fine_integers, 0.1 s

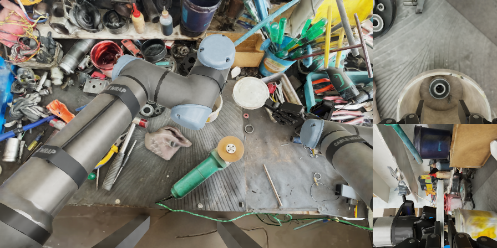R 551 -267 145, 51 86 0, -1 0 -100, 13. L 570 -74 95, 2 -1 -100, 64 -77 2, 46. Camera 305 -19 793, 26 1 -97, 3 -100 0
55131,-26708,14532,-15304,4277,-4178,1286,56960,-7407,9452,29384,10631,310,4606

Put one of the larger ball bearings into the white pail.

55124,-26707,14525,-15305,4275,-4175,12,58035,-1181,14878,30139,8599,231,5031
